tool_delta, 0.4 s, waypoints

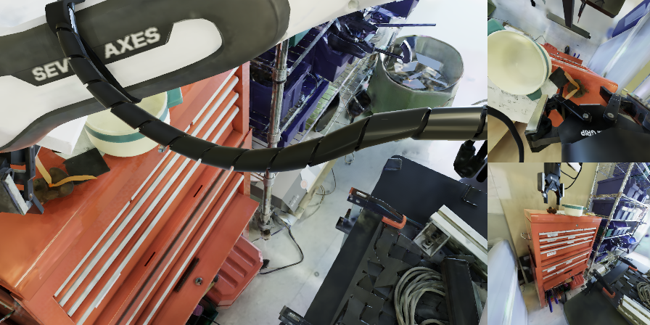R -240 497 342, 2 100 1, -13 1 -99, 83. Camera 544, 0 80 60, 100 0 0

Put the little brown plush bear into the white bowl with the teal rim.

R494496532499498495500
